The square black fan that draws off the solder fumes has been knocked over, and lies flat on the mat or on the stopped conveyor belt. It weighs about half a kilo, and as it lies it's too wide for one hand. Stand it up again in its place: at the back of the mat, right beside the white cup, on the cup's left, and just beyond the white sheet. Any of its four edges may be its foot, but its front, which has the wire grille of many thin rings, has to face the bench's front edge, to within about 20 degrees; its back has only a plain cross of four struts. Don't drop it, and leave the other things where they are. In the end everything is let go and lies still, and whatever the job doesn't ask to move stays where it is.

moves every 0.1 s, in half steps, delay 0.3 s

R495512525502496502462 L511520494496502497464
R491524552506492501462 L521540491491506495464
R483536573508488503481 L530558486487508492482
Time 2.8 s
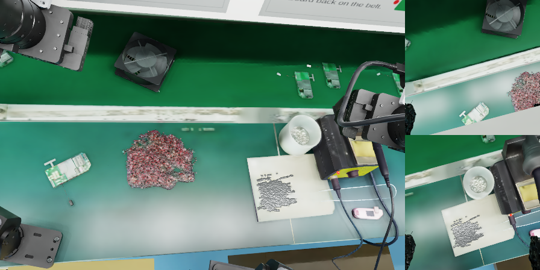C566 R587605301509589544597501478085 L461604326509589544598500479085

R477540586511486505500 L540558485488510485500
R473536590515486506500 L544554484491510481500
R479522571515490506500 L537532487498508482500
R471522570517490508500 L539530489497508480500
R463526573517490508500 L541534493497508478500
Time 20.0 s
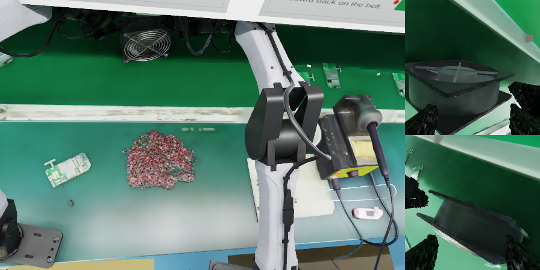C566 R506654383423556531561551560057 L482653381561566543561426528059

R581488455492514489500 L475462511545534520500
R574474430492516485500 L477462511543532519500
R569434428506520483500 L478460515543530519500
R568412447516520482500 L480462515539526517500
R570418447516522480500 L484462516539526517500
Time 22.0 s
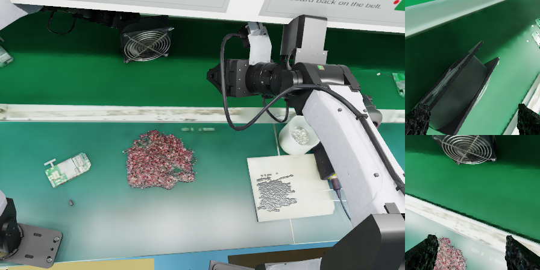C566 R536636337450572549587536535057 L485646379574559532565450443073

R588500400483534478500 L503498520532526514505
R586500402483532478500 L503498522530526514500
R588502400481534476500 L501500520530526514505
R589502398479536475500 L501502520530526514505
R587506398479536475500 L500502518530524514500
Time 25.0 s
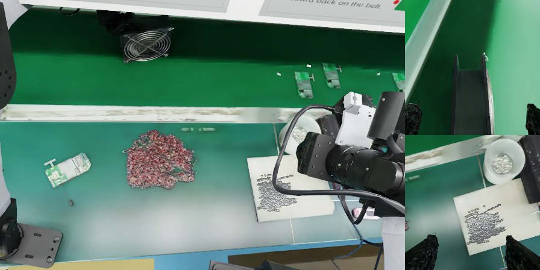C566 R574624293508589546598502479057 L492647382577561519526497404084

L494504503
L496504503
L496502501
hold
hold
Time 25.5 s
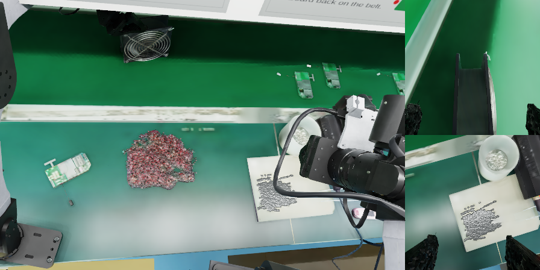C566 R575624292509589544597501477057 L492647383576562519527498404084

hold
hold
hold
hold
L502510498
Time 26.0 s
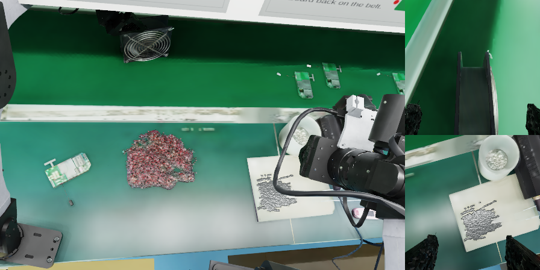C566 R575624292509589544597501477057 L491648383575563520527498404084

L503520496
L508536497500498500500
L512548498
L514546502502496500500
L515536510506496499500
L519530510506496497500
L521524509506498497500
L523524507
L521520505
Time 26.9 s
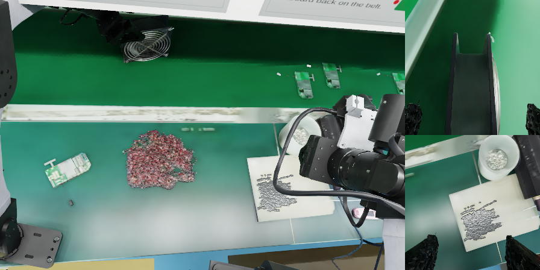C566 R575624292509589544597501477057 L491655382574564520529496404084

L519522504
L518522502
L518522502
L516518500504500497491
L514514500504500497491
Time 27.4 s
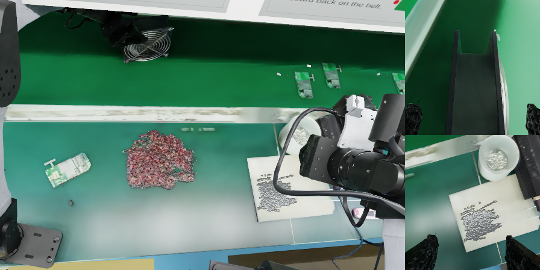C566 R575624292509589544597501477057 L492658383574563521530497405084

L514508500504500497495
L514506502
L514506500
L512506500
L506504501500500500460
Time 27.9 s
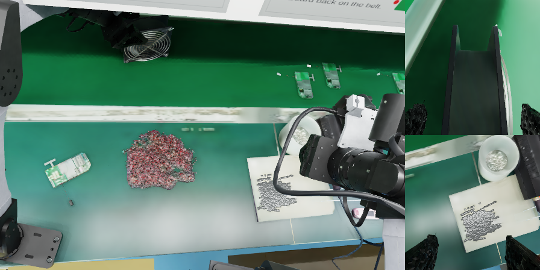C566 R575624292509589544597501477057 L493660383575563522530497405076

L502500502500500500460
L500500502500500500460
L500498500500500500460
L500498500500500500460
L500498500500500500460
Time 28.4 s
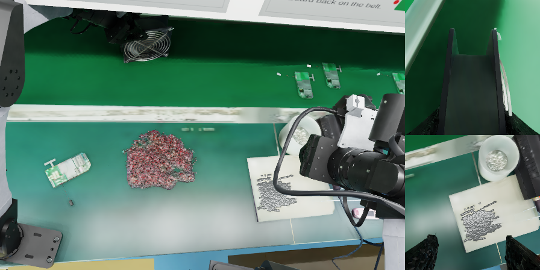C566 R575624292509589544597501477057 L494661383575563522530498405041

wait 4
L500486500
L500476500
L502460498
L501444496
L503430492
L504416487
L508408481
L513400476503502496490
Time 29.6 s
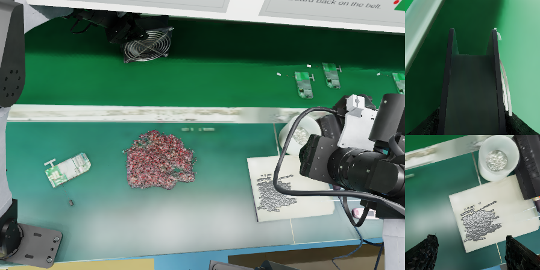C566 R575624292509589544597501477057 L494660383574564522530497405041

L511402476505502493490
L512404480505504491490
L512406484509504489490
L513406488511504489490
L513406488511504489490
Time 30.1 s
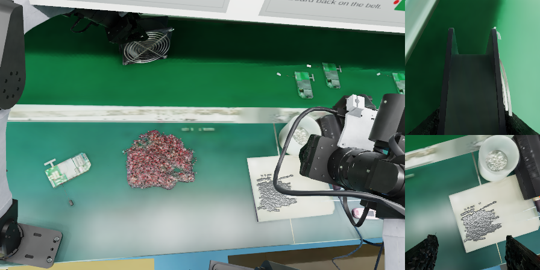C566 R575624292509589544597501477057 L494660381571567520532495405041

L513404488511504489490
L513408492513506488490
L512412502517506488490
L511426511519504487490
L510444513515504490490
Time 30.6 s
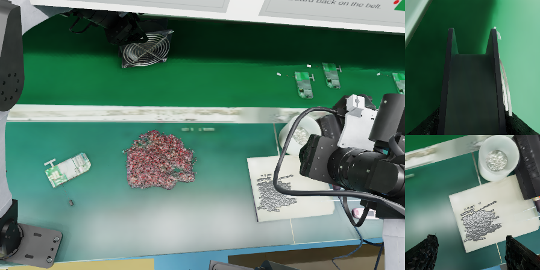C566 R575624292509589544597501477057 L494657378571568518532492406041

L508464515511504492490
L506484513507502495490
L501498510
L499506506
L499506506
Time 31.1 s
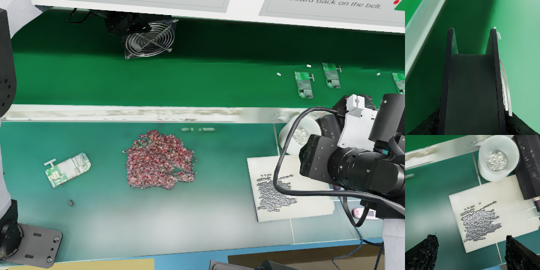C566 R575624292509589544597501477057 L496647379574563521530496405041

L499506506
L517506492
L535508477
L557510458502504500490
L571510438498506502490
L574504436501506504490
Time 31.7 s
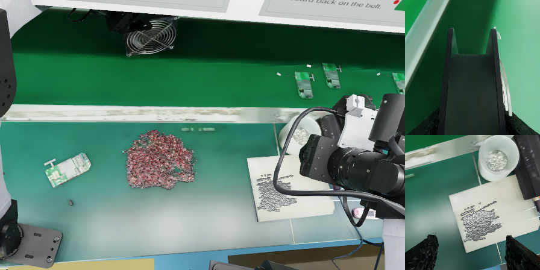C566 R575624292509589544597501477057 L497647379575562522529498404041

L547498462
L538498469505496505490
L540502469505494505490
L547510462503494508490
L536510469503496508490
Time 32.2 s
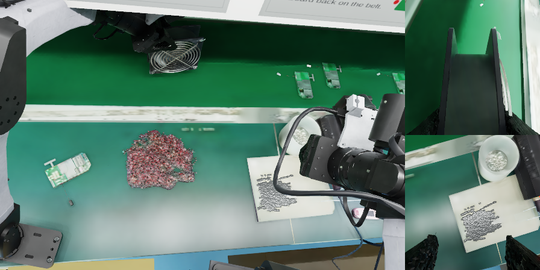C566 R575624292509589544597501477057 L513647367578561513519496402041

L544508464503498506490
L544506464503496506490
L551506459505496505490
L537504473505494505490
L542504470507496505490
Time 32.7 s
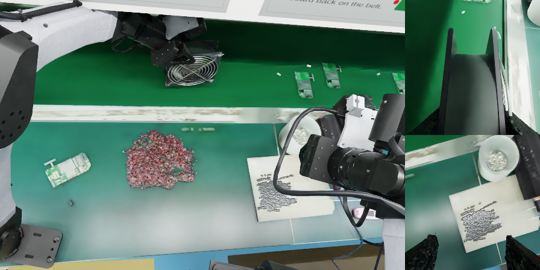C566 R575624292509589544597501477057 L523648358578561509516495401041

L542504470507494505490
L550506465507494505490
L535506475507492505490
L541504470507494505490
L543504472509494505490
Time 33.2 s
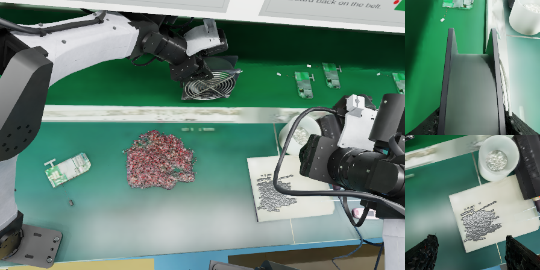C566 R575624292509589544597501477057 L536648347579562504510494401041

L552504467509494505490
L540504479510492503490
L546504478508494503490
L548506480510492503490
L557508474510492503490
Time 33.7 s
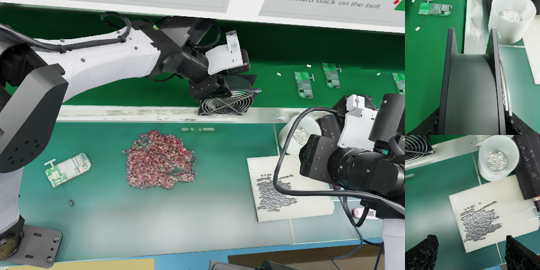C566 R575624292509589544597501477057 L545648338578562500505493400041

L547508490510492503490
L553510485510490501490
L555512489510486501490
L556514493510484503490
L554520495510484503490
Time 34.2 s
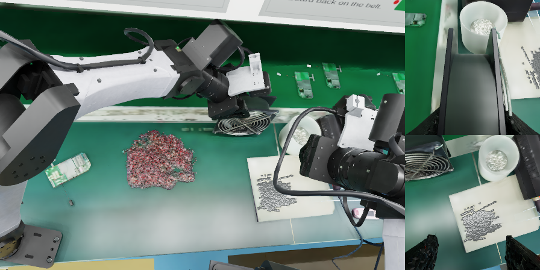C566 R575624292509589544597501477057 L554648326578563495500493400041

L548524500510484501490
L536528511510484503490
L524538527510482503490
L517546536510482503490
L513544541512482502490
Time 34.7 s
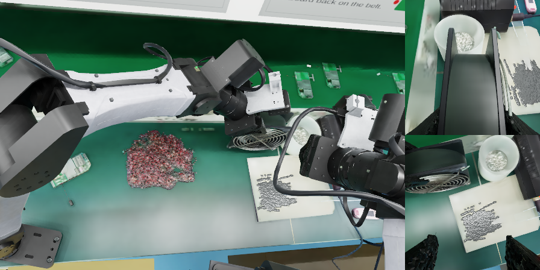C566 R575624292509589544597501477057 L561647318578562495499493400041

L511548537510484503490
L508552533511484505490
L506554531509484505490
L504560530509486507490
L502568528507486507490
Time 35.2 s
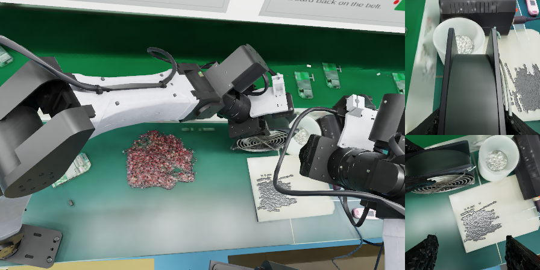C566 R575624292509589544597501477057 L563647319579561497500495400041

L502570528507486507490
L499566526507486507490
L499560526507486507490
L499552526507486507490
L502548528509486507490
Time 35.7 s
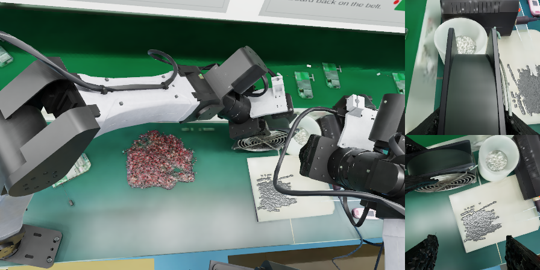C566 R575624292509589544597501477057 L563650319579561497501495400041

L502548528509486507490
L499546524507486507490
L498534518505488505490
L500514514504492503490
L497512510504494503490
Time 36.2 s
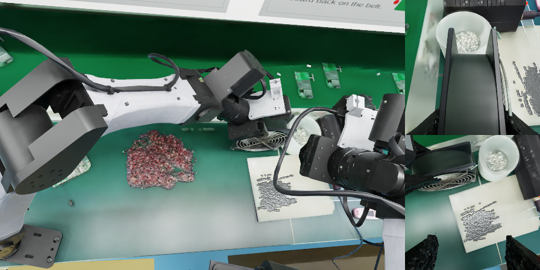C566 R575624292509589544597501477057 L564655321578562501504496400041

L497512508504496503490
L497512508
L497510506
L497510506
L497510504
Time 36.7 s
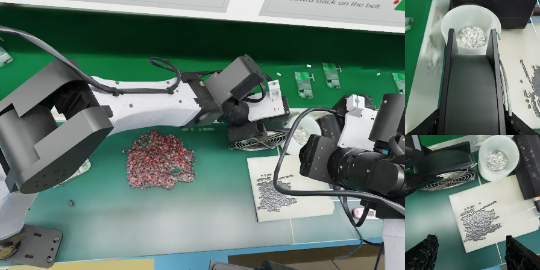C566 R575624292509589544597501477057 L564655321578562503506497400041

L496510503
L496510501
L496510499
L496510499
L496510499501502504535
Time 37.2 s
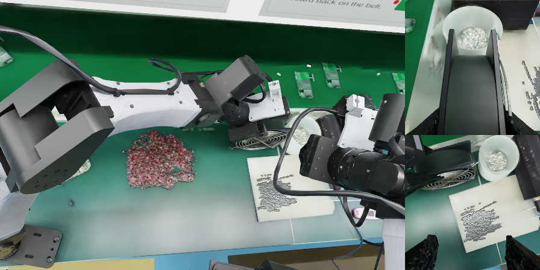C566 R575624292509589544597501477057 L564655321578562504507497400041

L496510499501502504535
L496510499499502504531
L489520489493502509500
L486522488489500509500
L486520488489500509500
L486518488489500509500
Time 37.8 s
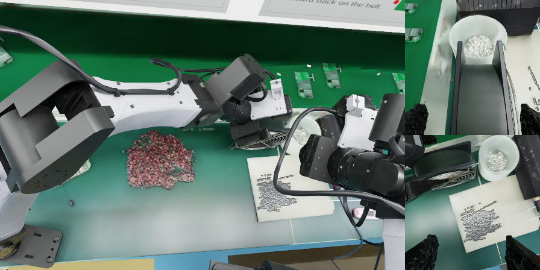C566 R575624292509589544597501477057 L566653323580559507506502400074

L480500488489500509500
L478478489491500507500
L466436486494500503500
L456394484
L441358478499500494500
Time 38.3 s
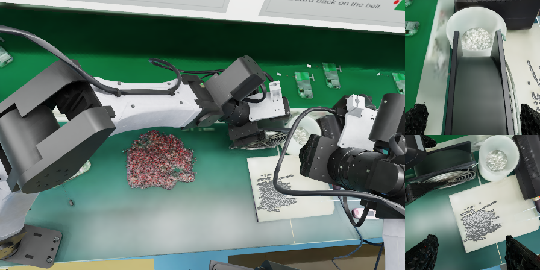C566 R575624292509589544597501477057 L564656322577563505506500400074

L427342469501502490500
L444384471499502492500
L460440473
L477488477494504503500
L483502478493506505500
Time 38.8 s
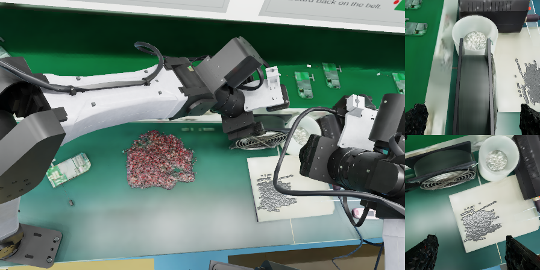C566 R575624292509589544597501477057 L555636321579561508509501400074

L487496481494506501500
L490490483496504499500
L492486487
L493484491
L497476494
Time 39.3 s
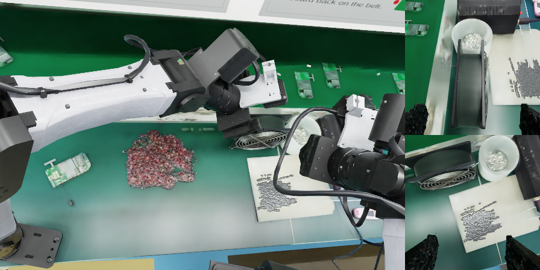C566 R575624292509589544597501477057 L553637319577564505508499400074

L500478498
L500486500
hold
hold
hold
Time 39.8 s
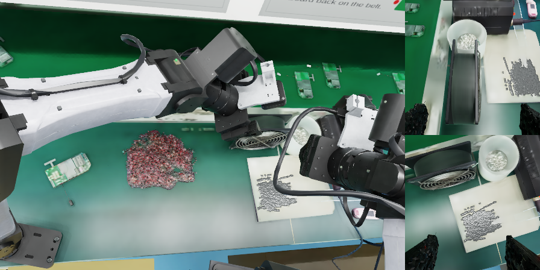C566 R575624292509589544597501477057 L552635318578563504507498400074

hold
hold
hold
hold
hold
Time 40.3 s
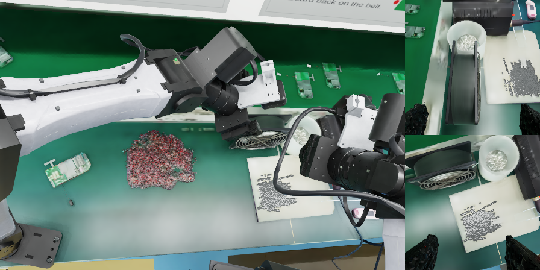C566 R575624292509589544597501477057 L552635318578563504506498400074

hold
hold
hold
hold
hold
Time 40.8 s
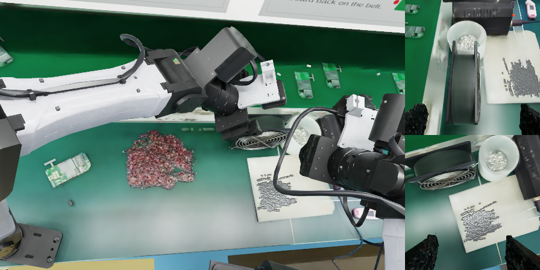C566 R575624292509589544597501477057 L552635318578563504506498400074

hold
hold
hold
hold
hold
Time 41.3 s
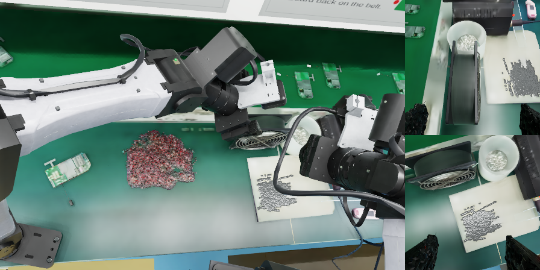C566 R575624292509589544597501477057 L552635318578563504507498400074

done
